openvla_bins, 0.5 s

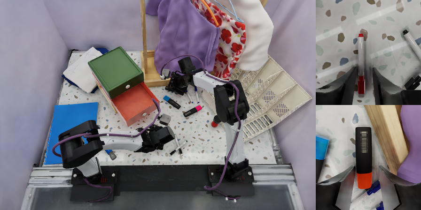R 103 -90 1131, -46 12 88, 29 -92 28, 43. L 0 171 987, 20 -10 97, 94 31 -17, 28. Camera 973, 1 -48 -88

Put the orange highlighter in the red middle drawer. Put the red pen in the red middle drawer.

129 127 128 127 128 128 0 128 128 128 127 128 129 0
